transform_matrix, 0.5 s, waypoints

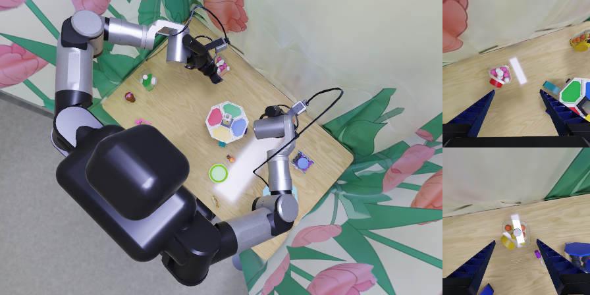R 532 -179 80, 50 -7 -86, -13 -99 0, 92. L 483 174 129, 39 -27 -88, -34 -93 13, 102. Camera 157 -153 1235, 9 8 -99, 68 -73 0
right matrix: 0.857 -0.133 0.497 0.532 -0.114 -0.991 -0.069 -0.179 0.502 0.002 -0.865 0.080; gripper: 0.092
left matrix: 0.859 -0.337 0.385 0.483 -0.246 -0.932 -0.266 0.174 0.449 0.134 -0.884 0.129; gripper: 0.102

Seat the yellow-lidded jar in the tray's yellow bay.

right matrix: 0.857 -0.133 0.498 0.532 -0.113 -0.991 -0.069 -0.179 0.502 0.003 -0.865 0.080; gripper: 0.093
left matrix: 0.587 -0.739 0.331 0.515 -0.636 -0.674 -0.376 0.219 0.501 0.010 -0.865 0.093; gripper: 0.103
